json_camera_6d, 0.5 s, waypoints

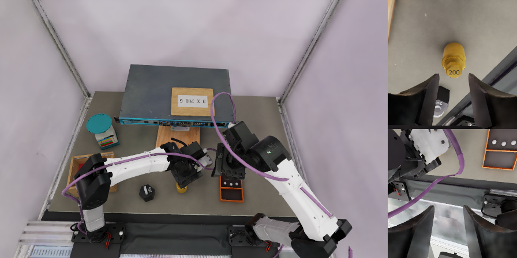R 91 152 732, -32 27 91, 94 24 26, 46. L -49 215 907, 19 45 87, 49 73 -48, 47. Camera 964, 3 -57 -82
{"right": {"position": [0.091, 0.152, 0.732], "rotation": [0.146, -0.935, 0.324, 0.937, 0.235, 0.257], "gripper": 0.046}, "left": {"position": [-0.049, 0.215, 0.907], "rotation": [0.851, -0.520, 0.078, 0.488, 0.727, -0.483], "gripper": 0.047}}

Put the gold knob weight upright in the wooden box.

{"right": {"position": [0.091, 0.152, 0.732], "rotation": [0.146, -0.935, 0.324, 0.937, 0.235, 0.257], "gripper": 0.046}, "left": {"position": [-0.048, 0.226, 0.923], "rotation": [0.865, -0.496, 0.083, 0.469, 0.735, -0.490], "gripper": 0.046}}
